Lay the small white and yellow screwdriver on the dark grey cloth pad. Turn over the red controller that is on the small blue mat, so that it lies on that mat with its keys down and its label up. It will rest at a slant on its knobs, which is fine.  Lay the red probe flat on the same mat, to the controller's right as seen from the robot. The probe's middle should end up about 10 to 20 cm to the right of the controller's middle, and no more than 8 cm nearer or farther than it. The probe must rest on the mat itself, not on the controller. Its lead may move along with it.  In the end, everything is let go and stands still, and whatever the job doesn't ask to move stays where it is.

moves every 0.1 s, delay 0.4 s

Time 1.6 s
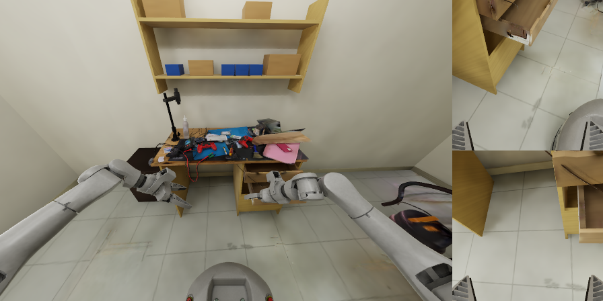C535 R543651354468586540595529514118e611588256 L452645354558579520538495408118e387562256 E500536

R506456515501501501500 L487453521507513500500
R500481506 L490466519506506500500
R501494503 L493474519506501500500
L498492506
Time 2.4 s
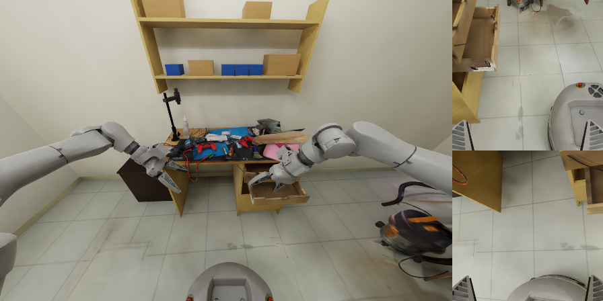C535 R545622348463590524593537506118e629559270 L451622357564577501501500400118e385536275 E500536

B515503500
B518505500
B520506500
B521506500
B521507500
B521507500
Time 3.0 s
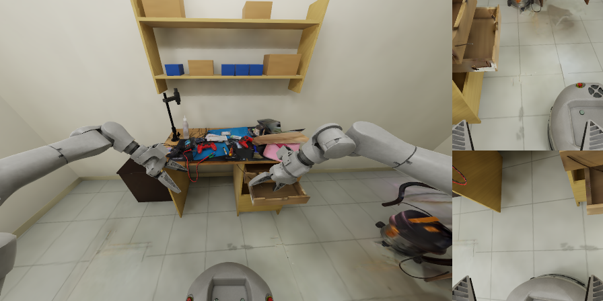C535 R541621348463590524593536506118e625558270 L447620357564577501501500400118e381535274 E500536

B521507500
B521507500
B522506500
B522506500
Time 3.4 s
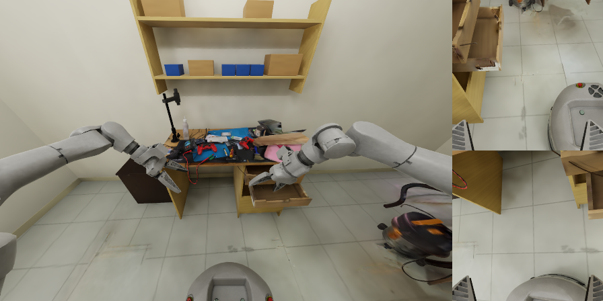C536 R543626352463590524593536505118e627563273 L449625362564577500500500400118e383539279 E500536

B522506500
B521507500
B521507500
B521507500
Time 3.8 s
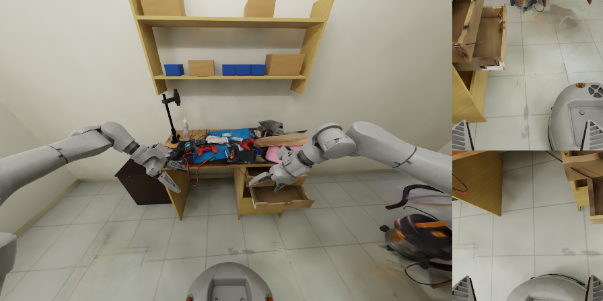C536 R544627347463590524593536505118e628564269 L450626356564577501501500400118e384541273 E500536

B521507500
B521506500
B521506500
B521506500
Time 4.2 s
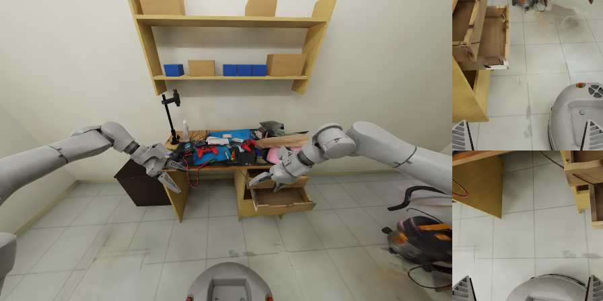C535 R542622348463590524593536505118e626559270 L448621358564577500500500400118e382536275 E500536

B521507500
B522507500
B522507500
B522507500
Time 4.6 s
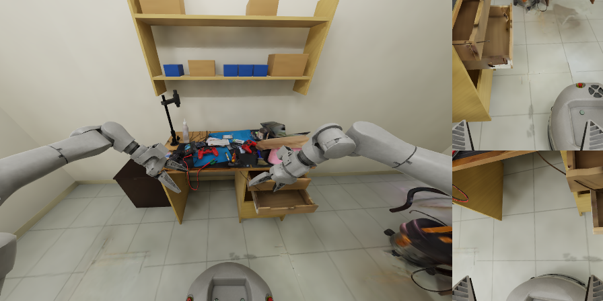C536 R542625348463590524593536505118e626562270 L448624358564577501501500400118e382539275 E500536

B522507500
B521507500
B521507500
B521506500
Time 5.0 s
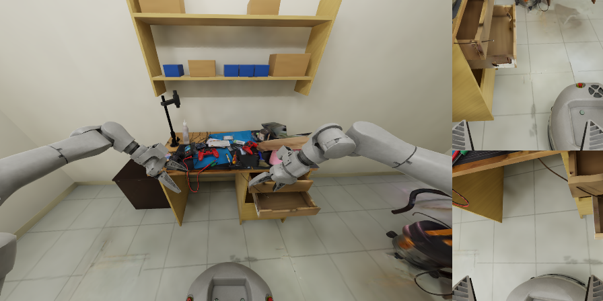C536 R543624347463590524593536506118e627561269 L449623356564577501501500400118e384537273 E500536

B521506500
B521506500
B521507500
B521507500
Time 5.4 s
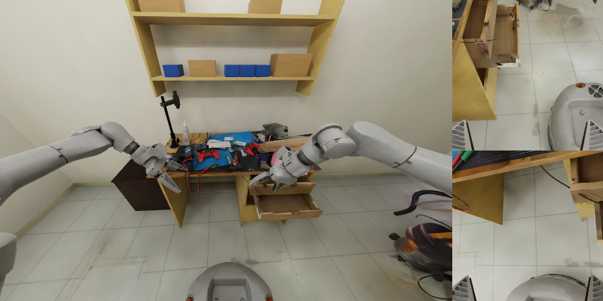C535 R541625344463590524593536505118e625562265 L447624353564577500501500400118e381539270 E500536

B521507500
B521507500
B522507501
B522506501
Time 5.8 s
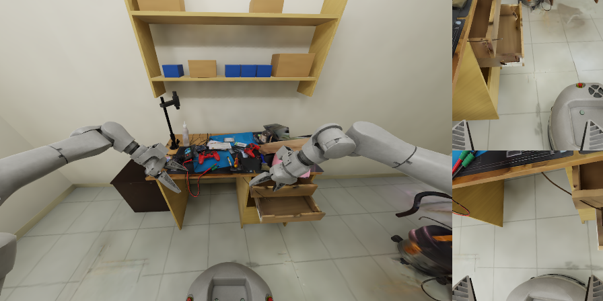C536 R541624349463590524593536506118e625561271 L446623358564577501501500400118e381538275 E500536

B522506500
B521506500
B521507500
B521507500
